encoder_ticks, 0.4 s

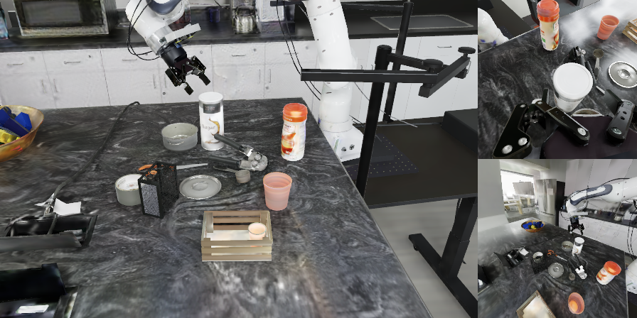R joints -29 21 25 -91 18 74 36, 490 48 197, -54 47 -70, 65 76 0, 90. Camera 606 1318 685, -16 -85 -51, -98 19 -1
1717,2288,2334,1011,2255,2885,2459,90

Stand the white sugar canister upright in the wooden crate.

1713,2243,2340,902,2269,2964,2442,90
